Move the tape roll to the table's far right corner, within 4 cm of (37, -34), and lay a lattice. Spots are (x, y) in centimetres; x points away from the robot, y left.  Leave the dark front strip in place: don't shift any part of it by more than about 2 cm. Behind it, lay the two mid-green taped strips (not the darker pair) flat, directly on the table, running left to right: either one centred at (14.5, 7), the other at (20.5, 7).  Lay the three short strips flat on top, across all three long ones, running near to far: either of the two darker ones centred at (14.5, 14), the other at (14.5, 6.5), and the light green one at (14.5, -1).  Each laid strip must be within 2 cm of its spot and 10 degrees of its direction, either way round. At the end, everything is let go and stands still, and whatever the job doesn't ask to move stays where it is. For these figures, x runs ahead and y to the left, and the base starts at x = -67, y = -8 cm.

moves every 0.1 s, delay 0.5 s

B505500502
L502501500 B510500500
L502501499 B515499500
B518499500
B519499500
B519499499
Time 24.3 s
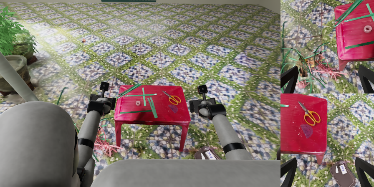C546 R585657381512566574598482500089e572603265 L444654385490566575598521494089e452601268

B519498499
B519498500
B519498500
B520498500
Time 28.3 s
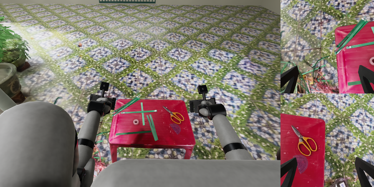C546 R588659384512566574598482500089e575604267 L448656388491566575598521494089e455603270

B519498499
B519499499
B519499499
B519499500
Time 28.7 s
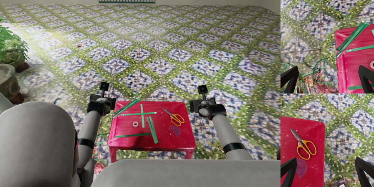C546 R586659384512566574598482501089e574604267 L446656387490566575598521495089e454603270

B519498500
B519498499
B519498499
B519498499
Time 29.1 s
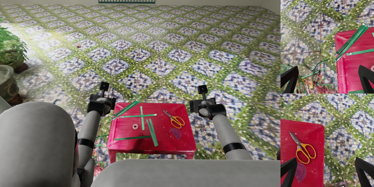C546 R589658383512566574598482501089e577604267 L449655386490566575598521494089e457603269

B520498499
B520498499
B520498500
B519498500
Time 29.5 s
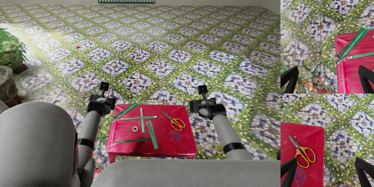C546 R587659383512566574598482501089e575604266 L447656386490566575598521494089e455603269

B519498499
B519498499
B519498499
B519498500
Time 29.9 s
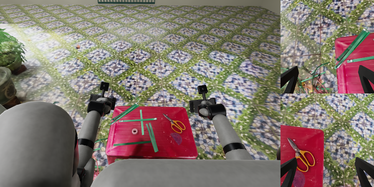C545 R586657386512566574598482500089e573602269 L445654389490566575598521494089e453601272

B519498500
B519499499
B519499499
B520499499
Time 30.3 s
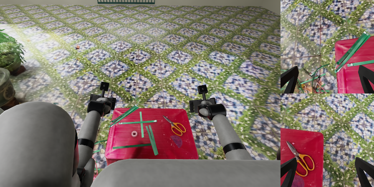C546 R590658383512566574598482501089e578604266 L450655385490566575598521495089e458603268

B520498499
B520498499
B519498499
B519498499
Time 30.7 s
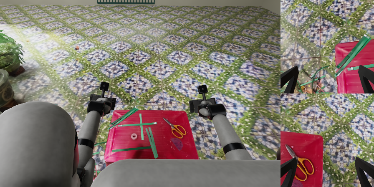C546 R585659381512566574598482500089e572604265 L445656385491566575598521494089e451603268

B519498500
B519498500
B519498499
B519498499
